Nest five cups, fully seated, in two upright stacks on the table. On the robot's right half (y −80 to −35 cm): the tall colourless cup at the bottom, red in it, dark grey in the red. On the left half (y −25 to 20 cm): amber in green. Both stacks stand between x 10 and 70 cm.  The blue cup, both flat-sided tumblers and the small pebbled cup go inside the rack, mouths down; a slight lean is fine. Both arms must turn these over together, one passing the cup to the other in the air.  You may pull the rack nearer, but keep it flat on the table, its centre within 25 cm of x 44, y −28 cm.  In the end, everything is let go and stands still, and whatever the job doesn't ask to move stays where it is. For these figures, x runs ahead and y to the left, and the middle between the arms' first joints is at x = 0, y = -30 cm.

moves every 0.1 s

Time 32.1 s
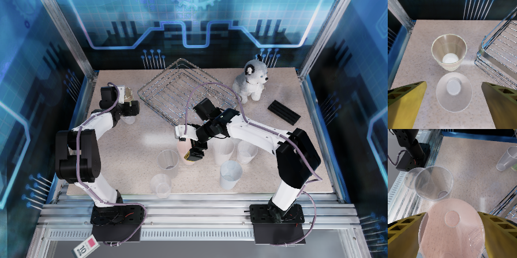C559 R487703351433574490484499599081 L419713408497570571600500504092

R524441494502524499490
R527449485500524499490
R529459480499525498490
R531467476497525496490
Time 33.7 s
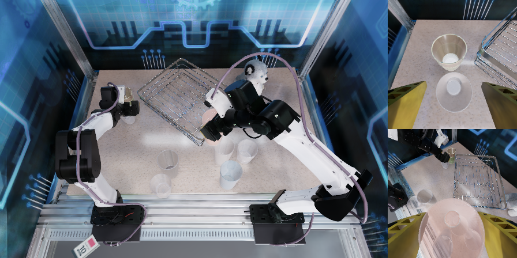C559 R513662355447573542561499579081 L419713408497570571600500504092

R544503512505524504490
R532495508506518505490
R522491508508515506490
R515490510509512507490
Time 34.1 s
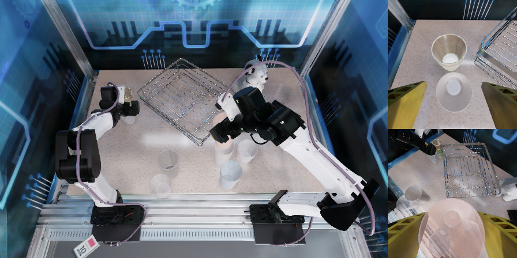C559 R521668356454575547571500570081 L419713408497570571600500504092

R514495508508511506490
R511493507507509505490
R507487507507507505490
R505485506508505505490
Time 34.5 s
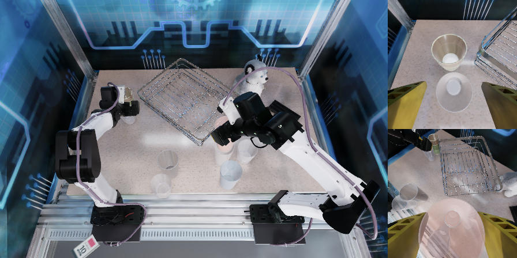C559 R523673356456576548574501568081 L419713408497570571600500504092

R505487505507504505490
R504489504507504505490
R504489503506503505490
R503486504507503505490
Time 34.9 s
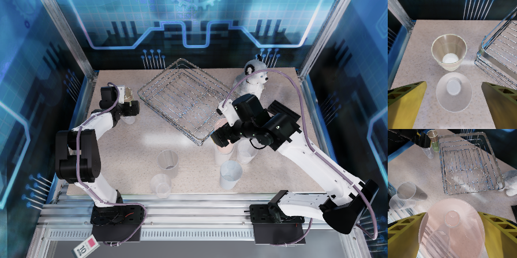C559 R523676356457577547574501568081 L419713408497570571600500504092

R503483504507503505490
R504481504508503505490
R504481504508503505490
R504481504508503505490
R504480504508503505490
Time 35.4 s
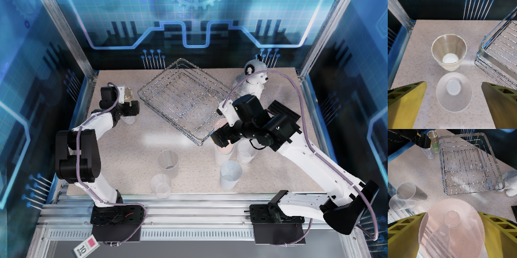C559 R523675356456576548574501568081 L419713408497570571600500504092

R503482504507503505490
R503488504504503503490
R502495504502503501490
R502499504
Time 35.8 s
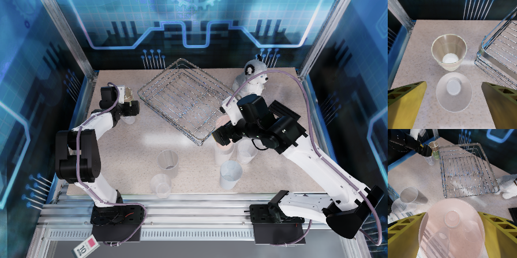C559 R523671356454572552575500566081 L419713408497570571600500504092

R501500502
R500500501
hold
hold
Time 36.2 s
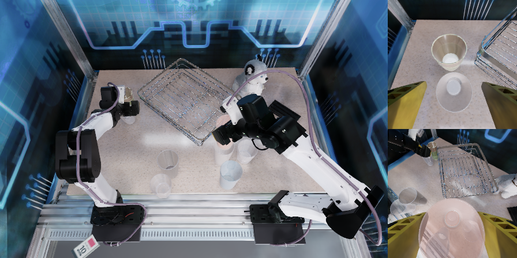C559 R524671357454572553576500565081 L419713408497570571600500504092

hold
R498505503502499502490
R496510506504499504490
R497525505503499503490
R497533502503498503490
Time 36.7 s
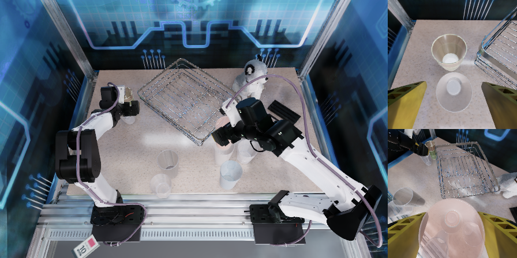C559 R524678358455571554577500564081 L419713408497570571600500504092

R497536500502498502490
R497536499502498502490
R496521500502497502490
R497517499502497502490
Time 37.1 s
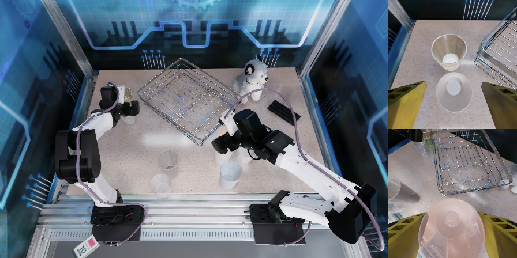C559 R524690357456572553577500564081 L419713408497570571600500504092

R498516499502498502490
R499519497
R500518496499498500490
R499508497
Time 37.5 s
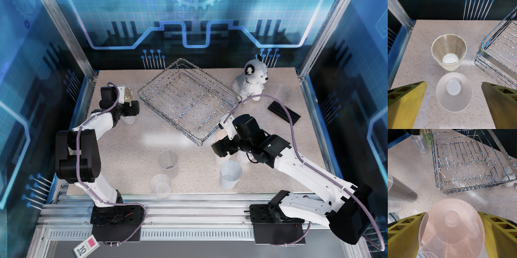C559 R525696357456573553577500564081 L419713408497570571600500504092

R498501498501497502490
R498501498501497501514
R499502497500498501513
R500502496500498500510
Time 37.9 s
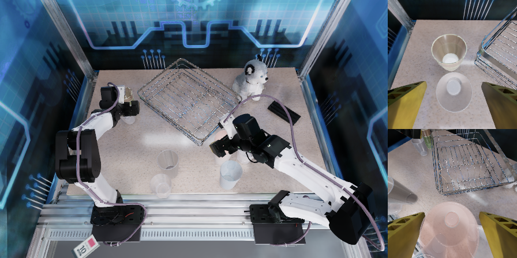C559 R524696358455571554577500564092 L419713408497570571600500504092

R500503495
R501505495
R501505495498498499500
R503496493496498497500
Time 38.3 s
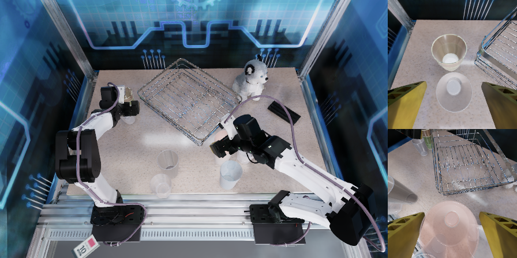C559 R524696357455571554576500564092 L419713408497570571600500504092

R505485492495498496500
R497469494497498497500
R488456497499498500500
R475465495499495500500
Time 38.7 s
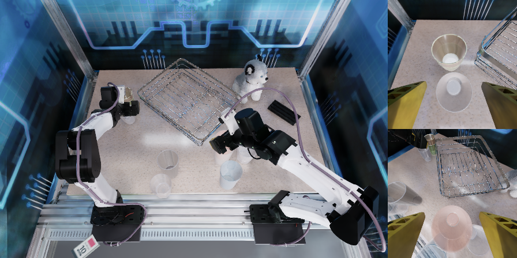C559 R522684357452569554575500567092 L419713408497570571600500504092

R467482491497493498500
R462497489496493498500
R461500490497494499500
R473498496
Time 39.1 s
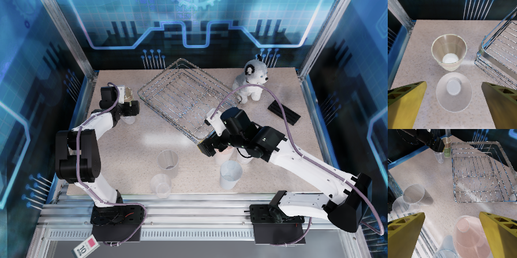C559 R510683352446570546566501575092 L419713408497570571600500504092

R471495498500498500500
R466494499501497501500
R457495496502495502500
R454498496502494502500
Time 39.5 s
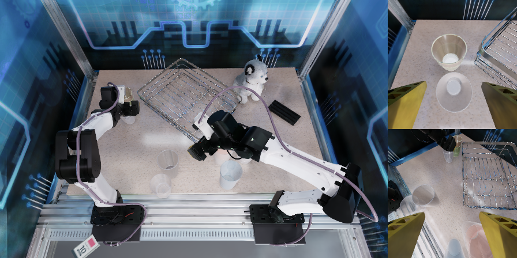C559 R500685349443572541560502580092 L419713408497570571600500504092

R454499496502494502500
R453498497502493503500
R452498495502492503500
R451500493502491503500
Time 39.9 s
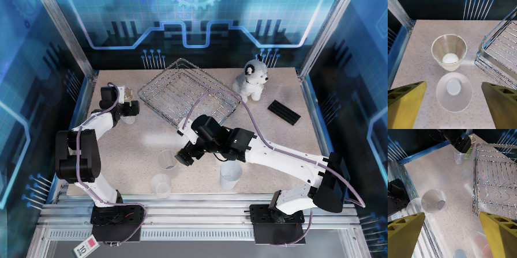C559 R488687346440572535552502585092 L419713408497570571600500504092

R450501491502490503500
R450503490501489503500
R451504491501489503500
R453503491502490504500
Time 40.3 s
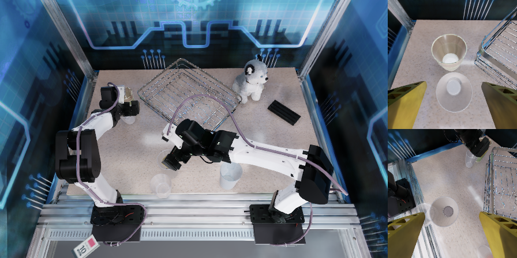C559 R476691343437571529543502590092 L419713408497570571600500504092

R463501493502492504500
R471505494501494503500
R477507496501495502500
R480510496501495501500
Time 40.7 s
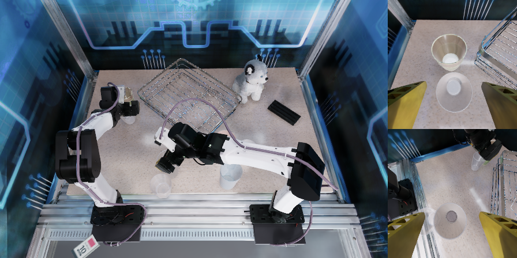C559 R470693341434570527539501592092 L419713408497570571600500504092

R483509496500496500500
R488510497
R492511498500499499500
R494513499
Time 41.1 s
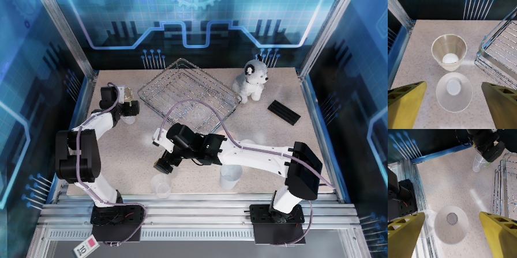C559 R468694341433569527538501593092 L419713408497570571600500504092

R497517499499500497500
R499520499499501496500
R500520500499501496500
R499518501499501497500
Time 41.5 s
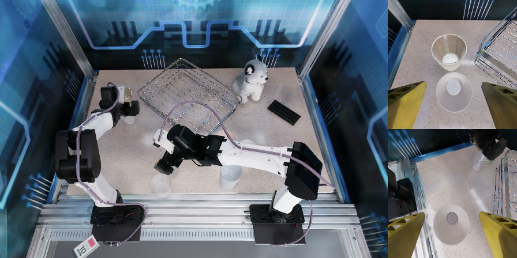C559 R469696341434570526538501593092 L419713408497570571600500504092

R498515500499501497500
R497512501
R497511501
R497511501
R497511501
R497510501
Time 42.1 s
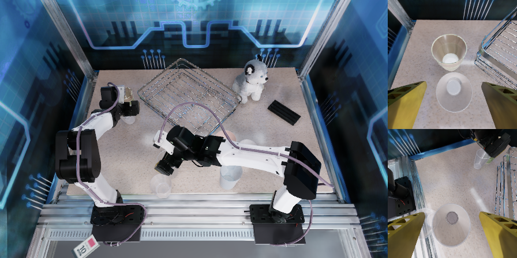C559 R469698341435571526538501593092 L419713408497570571600500504092

R498507500
R499502500
hold
R499498500
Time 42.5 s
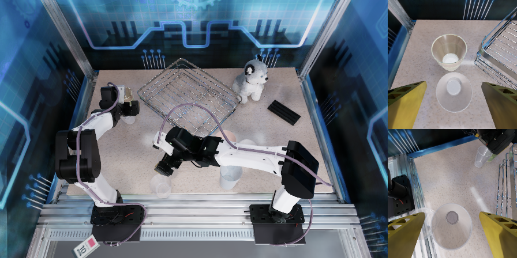C559 R468700341435572526538501593092 L419713408497570571600500504092

hold
hold
hold
hold
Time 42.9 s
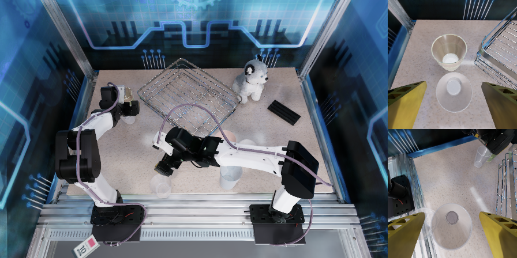C559 R468700341436572526538500592092 L419713408497570571600500504092

R497501500501500502500
R494503499502500504500
R496514498501500503500
R500526497500500500500
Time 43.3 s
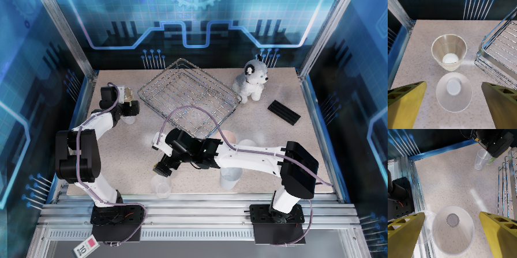C559 R467701340433570527538500592092 L419713408497570571600500504092

R502528499
R502525499
R502518500499500499500
R502513501
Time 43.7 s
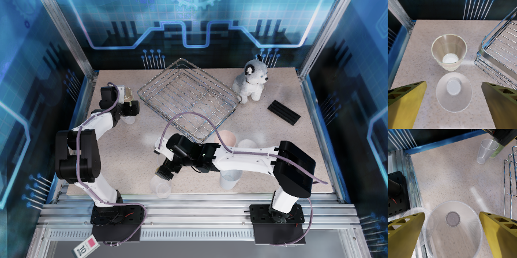C559 R468708340435571527538500592092 L419713408497570571600500504092

R502509502
R503508501
R503508500
R503507500
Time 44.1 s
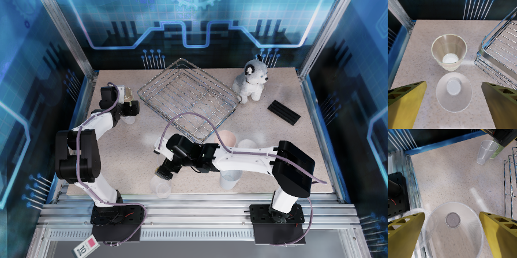C559 R467708340434570527538500592092 L419713408497570571600500504092

R504508500
R503507500
R502504499
hold
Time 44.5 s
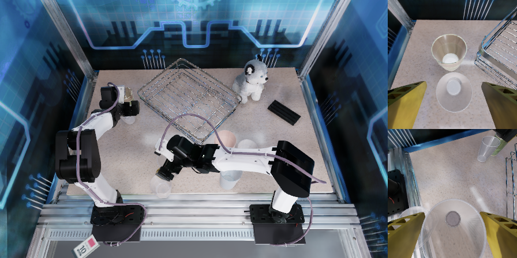C559 R468710340435571527538500592092 L419713408497570571600500504092

R501500500500500500477
R501500500500500500477
R500500500500500500488
R500500500500500500490
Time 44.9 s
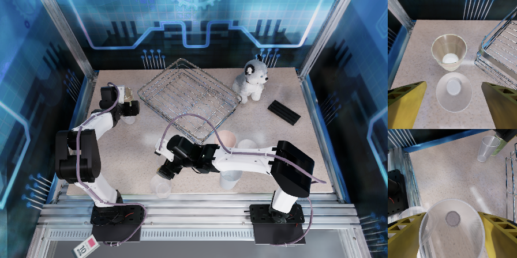C559 R468710340435571527538500592081 L419713408497570571600500504092

R500499500500500500490
R500499500500500500490
R507488503500500497490
R513476505500501494490
R514455511500505495490
R514435516501509498490
R515426514503510502490
